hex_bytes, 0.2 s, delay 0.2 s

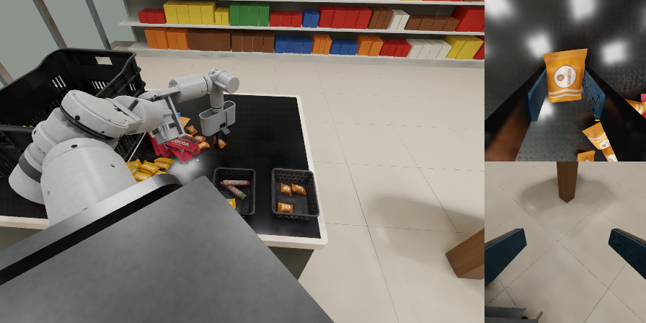R 658 775 -64, 56 68 47, 64 0 -76, 94. L -98 697 788, 0 100 -1, -74 -1 -67, 35. Base. Head 52 46. Camera 711, 0 72 69, 100 0 0

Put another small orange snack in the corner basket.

8008008008008008000008047FB7998007F9813FFF800800800800800
